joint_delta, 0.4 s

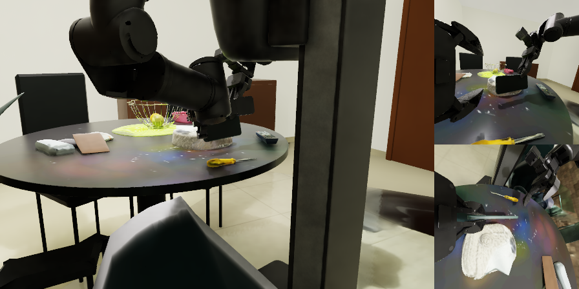R joints -15 -48 30 -108 5 33 84, 328 -186 111, -22 52 -83, 97 4 -23, 11. L joints 14 41 -66 -119 -72 40 14, 277 -2 144, 83 -52 -19, -21 3 -98, 92. Camera -563 632 296, 74 -63 -23, -65 -76 0

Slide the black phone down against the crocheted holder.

R470519538573500454480490 L514521504483504503510500
